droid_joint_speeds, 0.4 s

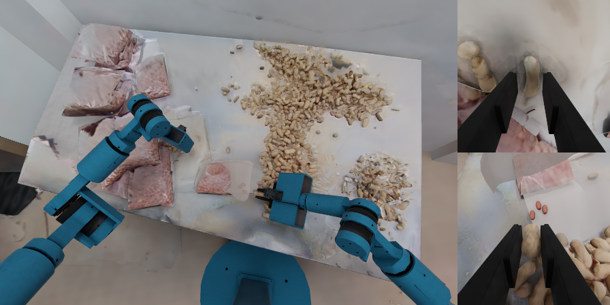R joints 128 -91 38 84 51 -65 152, 441 9 55, 10 73 -67, 99 -14 0, 17. L joints -132 -83 137 -71 -34 98 -19, 583 321 34, 0 1 -100, -37 -93 -1, 25. Camera 353 0 751, 29 18 -94, 15 -98 -14

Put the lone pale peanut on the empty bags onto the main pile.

[-0.25, 0.36, 0.59, 0.36, 0.30, -0.22, -0.40, 0.79, 0.02, 0.00, 0.01, 0.04, 0.02, -0.05, 0.02, 0.74]
